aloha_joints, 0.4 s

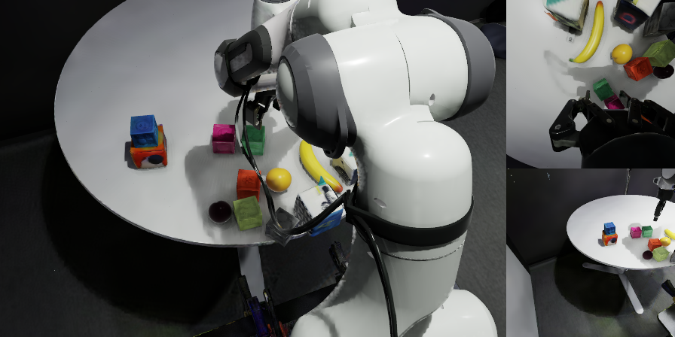R joints -11 24 4 -119 -1 143 -37, 585 -71 129, 0 1 -100, -51 86 1, 72. Camera -75 213 1025, 50 -19 -84, -35 -94 0
[-0.188, 0.411, 0.064, -2.075, -0.012, 2.490, -0.654, 0.81]

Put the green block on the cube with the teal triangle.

[-0.217, 0.507, 0.142, -2.011, -0.102, 2.508, -1.034, 0.90]
